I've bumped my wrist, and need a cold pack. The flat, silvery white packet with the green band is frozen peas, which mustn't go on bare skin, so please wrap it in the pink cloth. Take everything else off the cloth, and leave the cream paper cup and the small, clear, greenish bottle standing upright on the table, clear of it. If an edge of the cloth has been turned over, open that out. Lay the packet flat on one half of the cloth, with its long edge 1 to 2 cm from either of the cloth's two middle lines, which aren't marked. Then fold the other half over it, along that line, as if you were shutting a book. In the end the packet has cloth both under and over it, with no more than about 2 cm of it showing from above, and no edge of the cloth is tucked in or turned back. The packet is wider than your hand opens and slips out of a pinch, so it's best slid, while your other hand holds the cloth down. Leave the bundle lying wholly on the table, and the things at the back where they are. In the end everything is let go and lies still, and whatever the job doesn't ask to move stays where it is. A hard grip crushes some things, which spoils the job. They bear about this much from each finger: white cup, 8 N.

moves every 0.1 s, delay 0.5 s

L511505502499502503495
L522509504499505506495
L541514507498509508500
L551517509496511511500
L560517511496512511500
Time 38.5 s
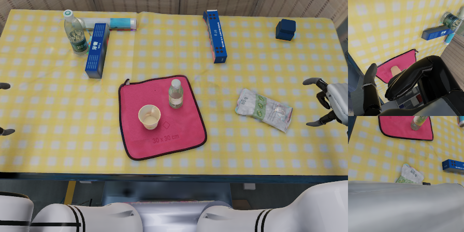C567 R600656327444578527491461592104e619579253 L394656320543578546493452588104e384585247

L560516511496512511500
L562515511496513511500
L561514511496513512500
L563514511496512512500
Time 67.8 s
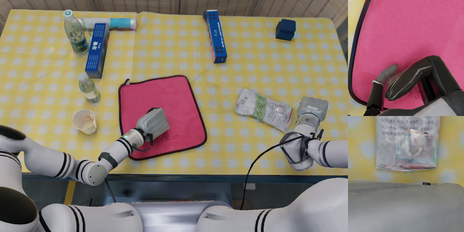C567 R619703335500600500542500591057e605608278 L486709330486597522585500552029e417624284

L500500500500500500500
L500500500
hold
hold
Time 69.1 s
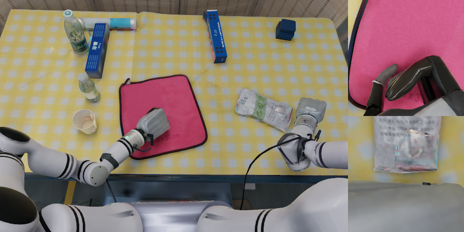C567 R619706336500600501542499591057e604610278 L486711330487596523585499552029e419625283

R485499507500499501500 L500502498
R483500508 L500502499
R479500510500498501500 L499502498
R476500511501497501500 L499502498
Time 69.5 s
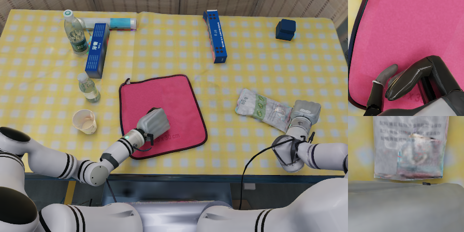C567 R616710336500600500542500591057e602613278 L486711331487596523585499552029e419625283

R473500513501497502500 L499502498
R470501514500496502500 L499502498
R468500516500495502500 L499502498
R467501516500495502500 L499502498
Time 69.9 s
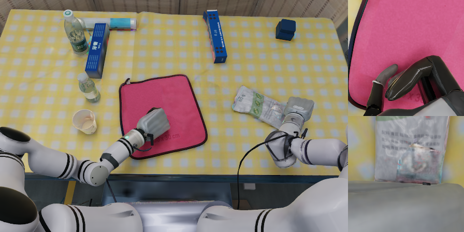C567 R610710339499600500541500591057e599614281 L486711331487596523585499552029e419625283

R466501516501495502500 L499502498
R465501515501494502500 L499502498
R466501514500494501500 L499502498
R467500514500493502500 L499502498
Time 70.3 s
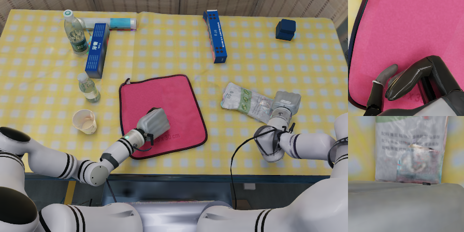C567 R600709345496600501537500593057e595616285 L486711331487596523585499552029e419625283

R468501513500493502500 L499502498
R470501512500493501500 L499502498
R471501511500493502500 L499502498
R474501510500493502500 L499502498
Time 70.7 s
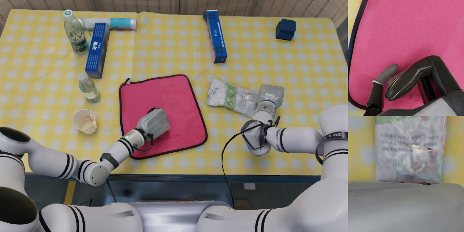C567 R587709351494600502530500595057e589617288 L486711331487596523585499552029e419625283

R478500508500494501500 L499502498
R479500507500495501500 L499502498
R481501506500495501500 L499502498
R483501505500495501500 L499502498
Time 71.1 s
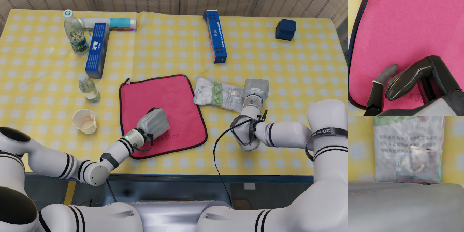C567 R575710357492600502521500598057e584618292 L486711331487596523585499552029e419625283

R487501503499496500500 L499502498
R490501502499497500500 L499502498
R494501501 L499502498
R497501500 L499502498
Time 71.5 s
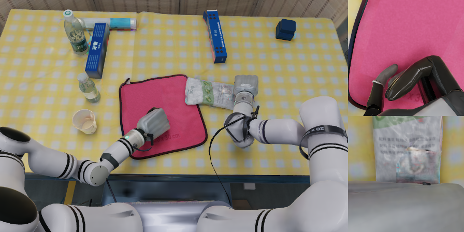C567 R567709360490600502515500599057e581618293 L486711331487596523585499552029e419625283

L499502498
L499502498
L499502498
L499502498
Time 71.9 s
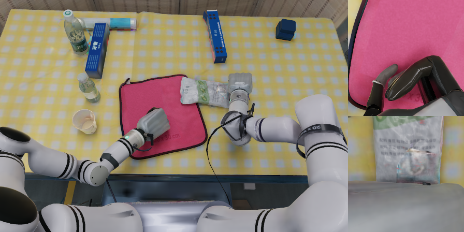C567 R562710362490599501510500600057e579618294 L486711331487596523585499552029e419625283

L499502498
L499502498
R489500502500497501500 L499502498
R479500504500495501500 L499502498
R471500505500494501500 L499502498
R469500504500494502500 L499502498
R469500503500495502500 L499502498
R470500503500495501500 L499502498
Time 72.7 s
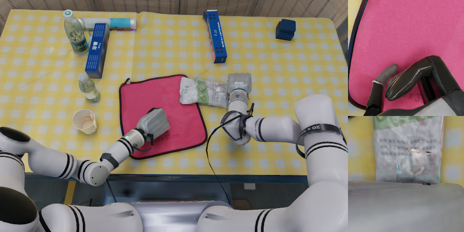C567 R561710362490599501509500600057e578618294 L486711331487596523585499552029e419625283

R469500502500495501500 L499502498
R469500500500496502500 L499502498
R469498499500496502500 L499502498
R469497499500496502500 L499502498
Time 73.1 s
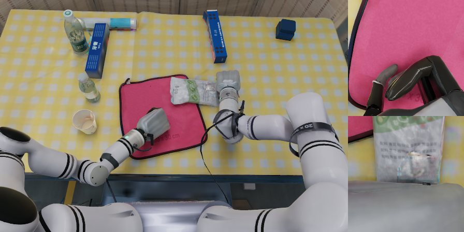C567 R550710364488599500501500600057e574619296 L486711331487596523585499552029e419625283

R468498498500497502500 L499502498
R468499498499498501500 L499502498
R469500497499498501500 L499502498
R469500496500498502500 L499502498
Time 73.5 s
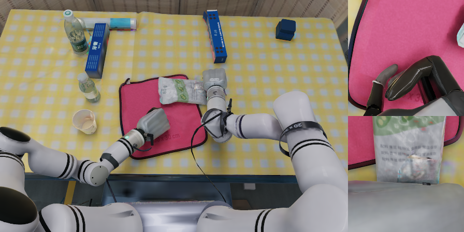C567 R539709366486599499495500600057e568619297 L486711331487596523585499552029e419625283

R473501495 L499502498
R476501495499500502500e478498500 L500502498
R480500496e480496501 L500502498
R483500497 L499502498
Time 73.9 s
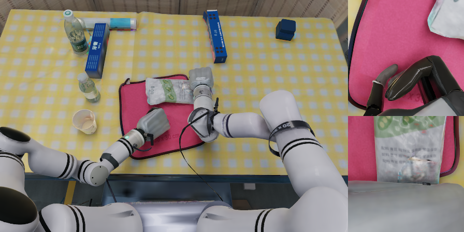C567 R525708366485599498491500600057e560620298 L486711331487596523585499552029e419625283

R486501497 L499502498
R489501498 L499502498
R494500499 L499502498
R498500499 L500502498
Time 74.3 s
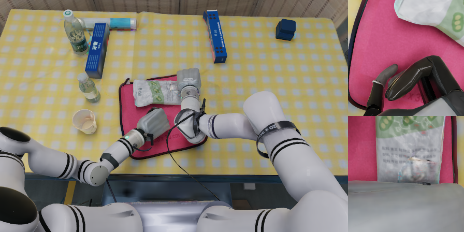C567 R514708364482598498490500599057e552620298 L486711331487596523585499552029e419625283

L500502498
L499502498
L499502498
L499502498
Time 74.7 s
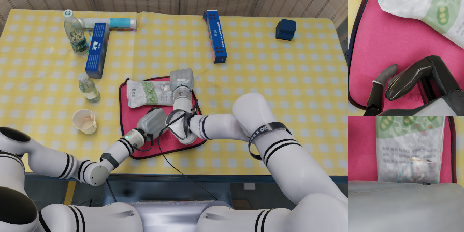C567 R509708364482598498489500599057e548621297 L486711331487596523585499552029e419625283

L499502498
L500502498
R502490500500500501491 L500491498
R504480501500500501491 L499481498
R509474504 L489469500501497497500
R513472504 L479463500501494494500
R513475489500498501500 L459468497502490490500
R512477475500496502500 L447474494502486486500
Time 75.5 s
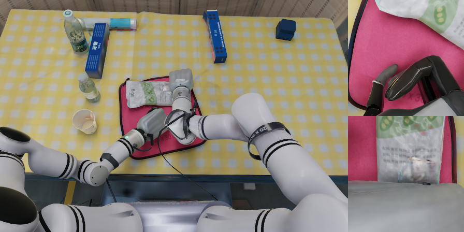C567 R509708363481598497489501599055e548620298 L486710330487596523585499552029e418624283

R514493459499492504500e533490502 L442481493503486487500
R517505451499488506500e538498496 L446482493503487487500
R520515445497486505500 L454486494502489490500
R519516446497487506500 L462487495502491493500
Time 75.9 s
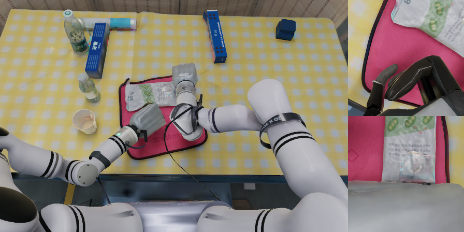C567 R511698362480598497488501599048e555614301 L481698329492597522582493557029e410618282

R517516449498488506500 L475489496502494495500
R516516452498488506500 L481492497501495496500
R514513460498490504500 L491496498501498498500
R513510467499492503500 L496498499
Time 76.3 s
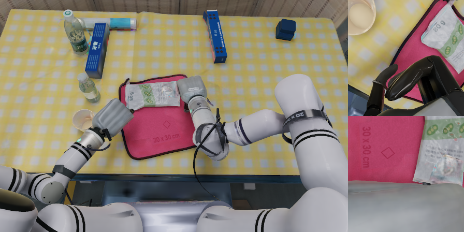C567 R515697344473596492474501597048e569611301 L459690327508597524566477571029e398612271

R508505477499494503500
R507505483499495501500
R504502493
R502501498
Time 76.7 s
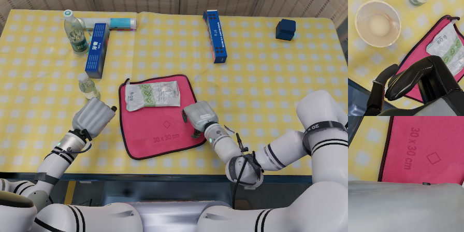C567 R520703324466593484458501591048e582614295 L450687326513596526558471576029e394609266

R501499502
R501499502
hold
hold
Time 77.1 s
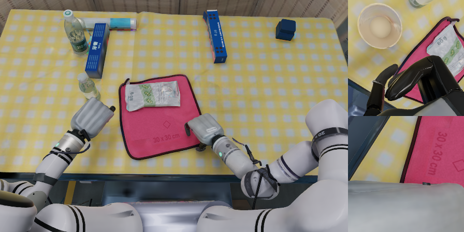C567 R523705314464591479451501587048e587615291 L449687326513596526558471576029e394609266

hold
R500503500
R500505500
R500505499
R499505499
R499507499
R499505498
R499505498
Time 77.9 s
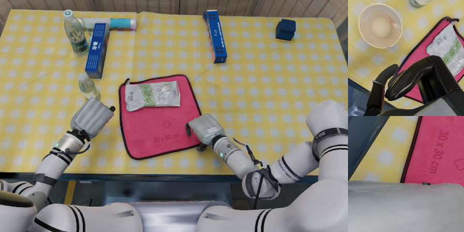C567 R524705315465591480451500587048e587616291 L449686326513596527558471576029e393609266

R499506498
R499505498
R499504498
R499505498
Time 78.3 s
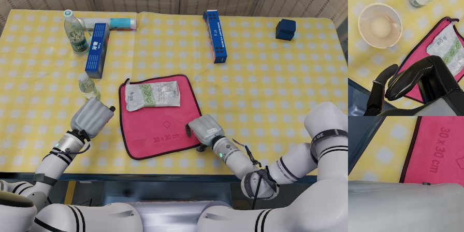C567 R524707315465591480451500587048e587617291 L449686326513596527558471576029e393609266

R499505498
R499505498
R500500500
R500500500
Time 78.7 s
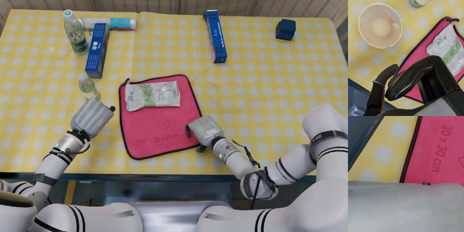C567 R524709315465591480451500587048e586618290 L449686326513596527558471576029e393609266

hold
hold
hold
R500502499500500500460
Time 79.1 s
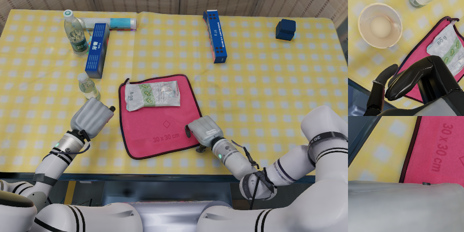C567 R524710315465591480451500587048e586619290 L449686326513596527558471576029e393609266

R500503499501500500460
R499502499500500500486
hold
hold
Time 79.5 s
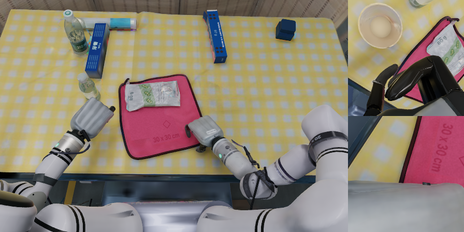C567 R524710315465591480451500587048e586618290 L449686326513596527558471576029e393609266

hold
hold
hold
R499491501500502501496 L488494499500497496500
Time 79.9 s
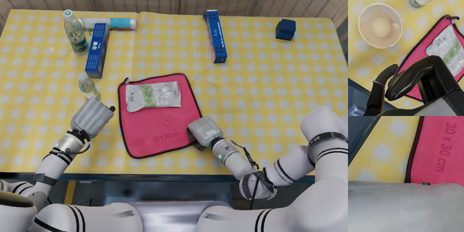C567 R524711315465591480451500587008e586619290 L449686326513596527558471576029e393609265

R499483502499505502496 L476487497500494493500
R500475506499508504496 L466483496501491493500
R500470509498510504496 L465482495502491491500
R499466516497510503496 L472486496502493493500
R497464522497509504496 L479490498501495497500
R496465530497507503496 L491495499
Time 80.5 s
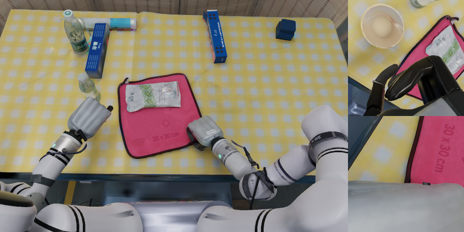C567 R523709315464591480452500588008e586618290 L446685326517595526555469578029e392608264

R495469533496506502496 L497498500
R493474538497505501496
R492479540497504501496
R492485543497504500496
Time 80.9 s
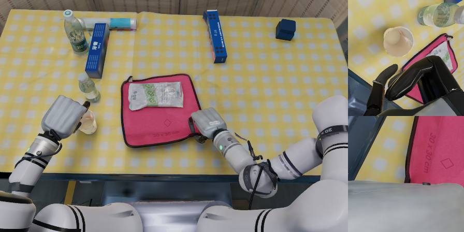C567 R523696319456588482464502593008e588611293 L434678324524592530542462583029e389603259

R492490545497504499496
R491496546498504498496
R491501545498503498496
R491508543497503498496
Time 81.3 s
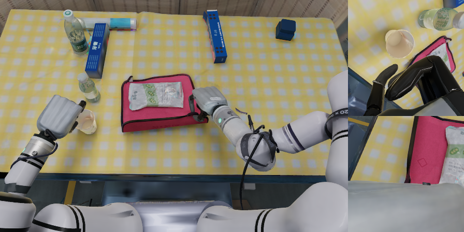C567 R521685333452586481472506596008e587598299 L433677324524592531541462583029e389602258

R490514541497503498496
R491520537497502498496
R492525532497502497496
R494527525498501497496
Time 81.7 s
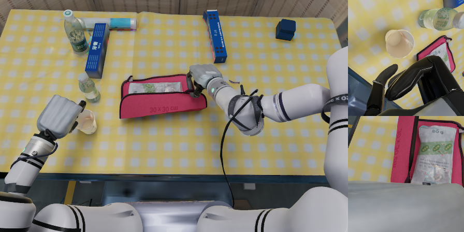C567 R519682352453586480478510597008e579589304 L433677324524592531541462583029e389602258

R494527519499501498496
R496526512
R497522508499500498496
R499517505
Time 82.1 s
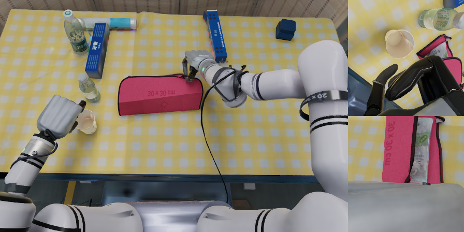C567 R516688369455587478482515597008e568592307 L433677324524592531541462583029e389602258

R498513503
R499508501
R500504499
hold
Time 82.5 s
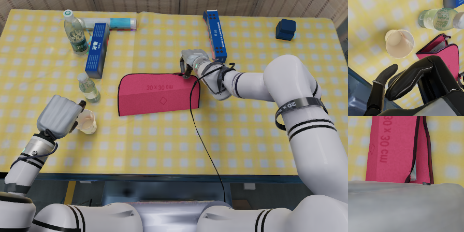C567 R515698376458588478484517597008e559600307 L433677324524592531541462583029e389602258

hold
hold
R500501499500500500540
R500501499500500500540
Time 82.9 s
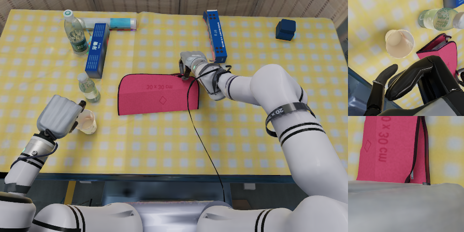C567 R514702378459588477484517597008e555604305 L433677324524592531541462583029e389602258

R501501499500501500525
R501500500500501500508
R500500500500500500505
hold
hold
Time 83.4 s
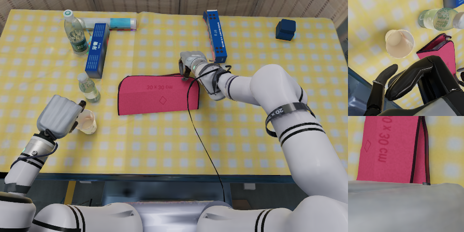C567 R514703378459588477484517597026e555604305 L433677324524592531541462583029e389602258

hold
hold
hold
R499491505
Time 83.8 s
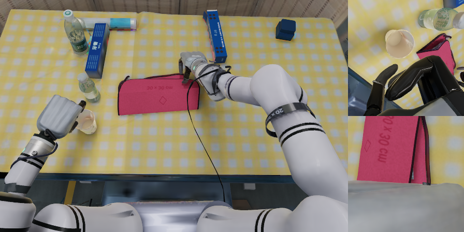C567 R514703377459588477484517597040e555605305 L433677324524592531541462583029e389602258

R498482510
R499471509
R501466502
R518471491504500501500
R533477484507501502500
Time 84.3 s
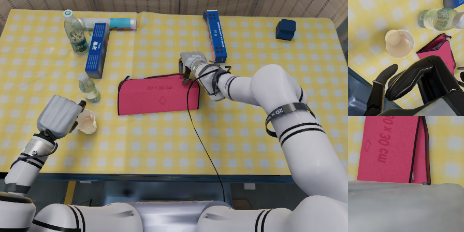C567 R514702378459588477484518597040e555603306 L433677324524592531541462583029e389602258

R539491481506501501500
R534497483506501501500
R525499486504501501500
R518497491503501501500
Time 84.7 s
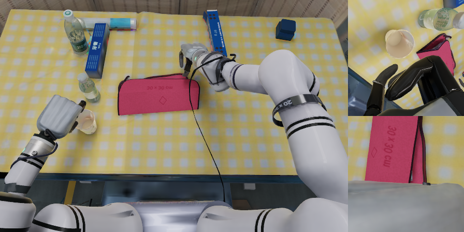C567 R515692379458588478484517597040e559596307 L433677324524592531541462583029e389602258

R509497497
R504499499
hold
hold
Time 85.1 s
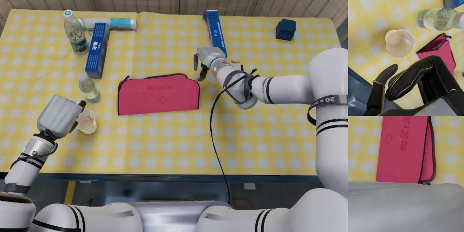C567 R528688371456589486484508598040e576594305 L433677324524592531541462583029e389602258

hold
hold
hold
hold
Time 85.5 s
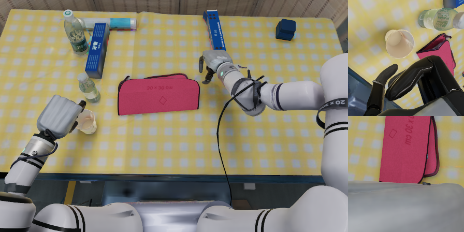C567 R531688369455589488485506599040e581594303 L433677324524592531541462583029e389602258

hold
hold
hold
hold
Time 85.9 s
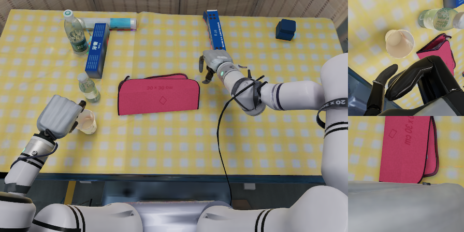C567 R531688369455589488485506599040e581594303 L433677324524592531541462583029e389602258

hold
hold
hold
hold
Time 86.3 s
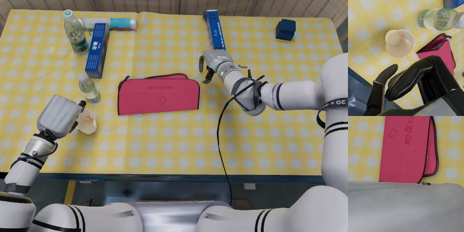C567 R531688369455589488485506599040e581594303 L433677324524592531541462583029e389602258

hold
hold
hold
